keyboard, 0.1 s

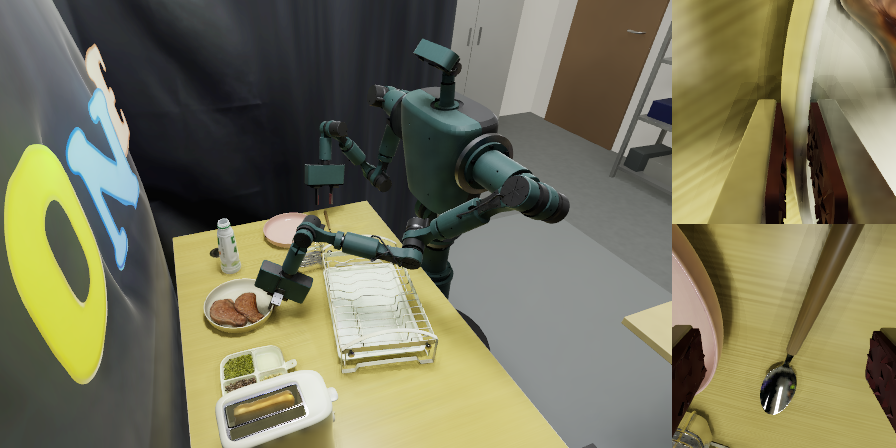R -47 875 1438, -3 93 -36, 89 19 41, 50. L -192 940 936, -37 93 3, -92 -38 11, 6. Camera 962, 0 56 83, 100 0 0

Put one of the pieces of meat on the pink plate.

L> x6
